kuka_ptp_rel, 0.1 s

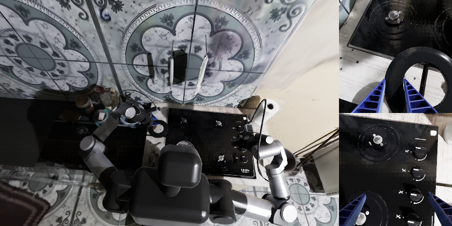R joints 6 -71 -40 -125 -81 87 -78, 357 -410 245, 57 9 -82, 17 -99 0, 103. L joints -57 61 -37 -88 100 66 132, 470 121 177, 19 -64 -74, -96 -29 0, 34. Camera -98 5 1267, 51 3 -86, 8 -100 1

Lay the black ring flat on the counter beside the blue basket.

L: PTP_REL {A1 2.90, A2 2.74, A3 1.89, A4 0.63, A5 2.38, A6 0.61, A7 3.45}
L: GRIP(0.0)
